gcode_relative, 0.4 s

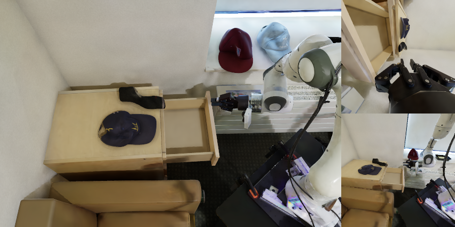R 543 -22 78, 74 63 -24, 20 13 97, 30. Camera 189 547 1196, 35 -29 -89, -64 -77 0

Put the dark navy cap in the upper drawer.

G91 G1 X9.0 Y47.4 Z-6.6 A-0.5 B0.5 C1.8 S30.2
